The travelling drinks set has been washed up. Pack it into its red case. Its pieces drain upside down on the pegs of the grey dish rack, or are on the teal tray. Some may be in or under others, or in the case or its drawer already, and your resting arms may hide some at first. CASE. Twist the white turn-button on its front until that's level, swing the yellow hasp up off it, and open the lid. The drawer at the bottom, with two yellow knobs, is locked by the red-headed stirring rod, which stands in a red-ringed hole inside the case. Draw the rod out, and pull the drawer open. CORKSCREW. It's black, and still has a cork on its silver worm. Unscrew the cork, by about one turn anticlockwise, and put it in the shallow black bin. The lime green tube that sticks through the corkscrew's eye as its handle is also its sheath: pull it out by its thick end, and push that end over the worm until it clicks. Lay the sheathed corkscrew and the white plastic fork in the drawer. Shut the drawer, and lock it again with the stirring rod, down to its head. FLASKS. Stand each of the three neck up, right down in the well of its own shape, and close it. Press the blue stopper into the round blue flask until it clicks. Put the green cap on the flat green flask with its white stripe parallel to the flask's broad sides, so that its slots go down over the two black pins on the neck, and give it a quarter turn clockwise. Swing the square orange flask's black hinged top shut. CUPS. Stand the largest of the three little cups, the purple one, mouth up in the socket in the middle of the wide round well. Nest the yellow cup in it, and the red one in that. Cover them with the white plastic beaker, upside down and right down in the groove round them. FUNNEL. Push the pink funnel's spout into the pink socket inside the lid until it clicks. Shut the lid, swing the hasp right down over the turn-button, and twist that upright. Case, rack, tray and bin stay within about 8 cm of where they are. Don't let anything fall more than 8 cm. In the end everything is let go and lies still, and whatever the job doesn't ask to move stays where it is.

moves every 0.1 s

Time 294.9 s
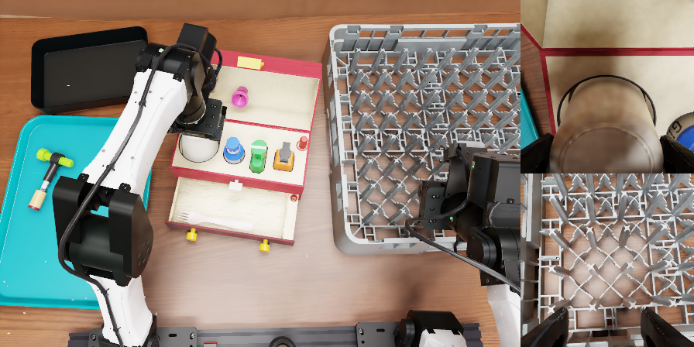C572 R574678299503583555600500495041 L471697335501600507598500482062

L499506497
L499506496
L499506496
L499506497
L499506497498500500514
L499506497498500500513
L499504497498500500508
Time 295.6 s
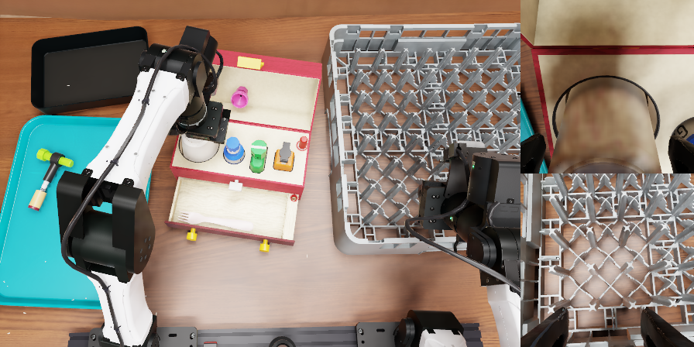C572 R574678299503583555600500495041 L471699335501600504598500482075

L499497498
L499494500
L499495500
L499495500
L499495500
L499481499
L499466499
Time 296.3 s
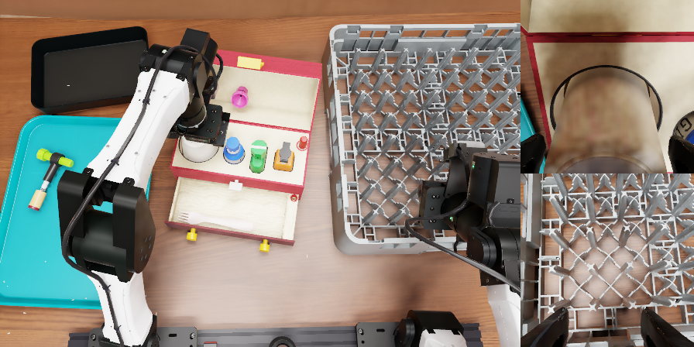C572 R574678299503583555600500495041 L470699332500600500598500482075

L501454504504500499500
L503449512508500499500
L484463511508501499500
L465477512508501499500
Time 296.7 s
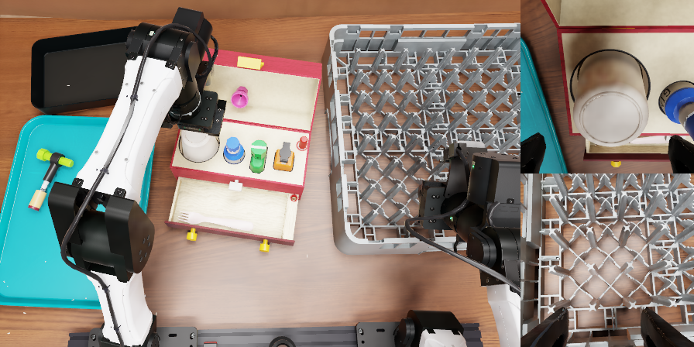C572 R574678299503583555600500495041 L468687333500600503599500483075

L441488511508503501500
L429490508508506502500
L426498504506509503500
L427506500504511504500
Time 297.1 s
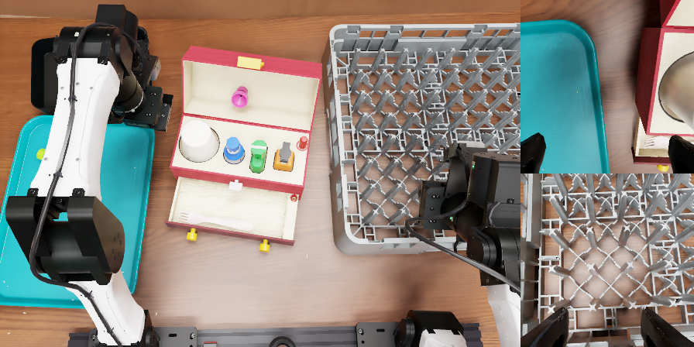C572 R574678299503583555600500495041 L444687335500600507599501485075

L430519494499512503472
L432527490496512503472
L434533485495512501486
L435540481493512500500
